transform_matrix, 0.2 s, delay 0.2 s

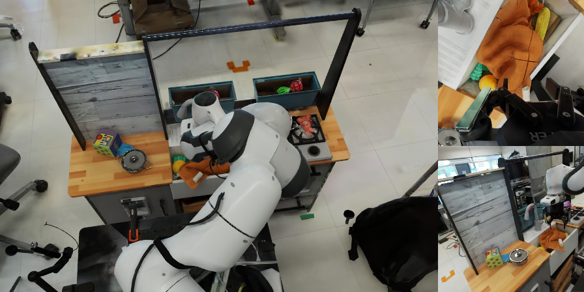R 573 -116 75, 0 0 -100, -81 -59 0, 73. Camera -139 -80 1271, 53 -6 -84, -12 -99 0
matrix: 0.589 -0.808 -0.001 0.573 -0.808 -0.589 0.004 -0.116 -0.004 -0.001 -1.000 0.075; gripper: 0.073

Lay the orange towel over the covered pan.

matrix: 0.586 -0.810 0.000 0.573 -0.810 -0.586 0.005 -0.113 -0.004 -0.003 -1.000 0.030
